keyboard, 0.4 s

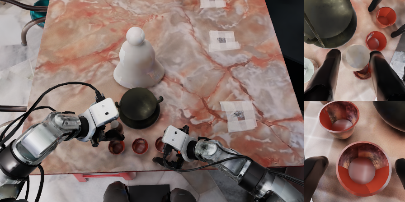R 29 698 170, -70 65 28, 38 1 92, 75. L -95 604 195, 53 82 24, 44 -2 -90, 35. Camera 1059, 0 91 41, 100 0 0

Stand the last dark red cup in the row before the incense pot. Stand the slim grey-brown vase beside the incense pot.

R> d4 r8 s2 L> d21 e3 x18
